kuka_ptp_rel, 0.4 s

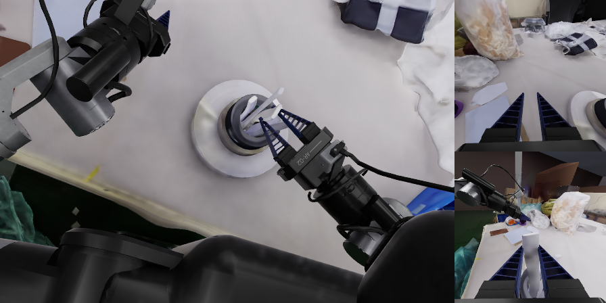R joints -10 -51 39 -136 -36 14 -95, 320 30 266, 50 86 -8, 87 -49 10, 31. L joints 4 62 -3 -128 29 36 58, 458 278 221, 87 -24 -44, -27 -96 0, 30. Camera 93 230 849, 22 -23 -95, 27 -92 29

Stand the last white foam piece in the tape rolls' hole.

R: PTP_REL {A1 -0.05, A2 -0.05, A3 1.75, A4 2.17, A5 -0.01, A6 -2.54, A7 -1.21}
R: GRIP(24.5)
L: GRIP(30.5)
